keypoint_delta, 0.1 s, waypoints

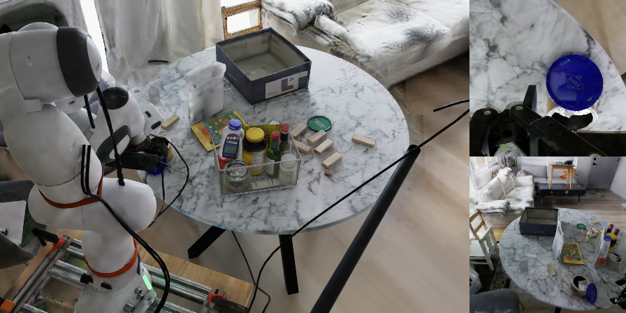R -274 933 911, 3 94 34, -99 -2 14, 85. Camera 1058, -1 71 70, 100 1 0

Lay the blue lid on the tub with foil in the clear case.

R496524513502499501502501500
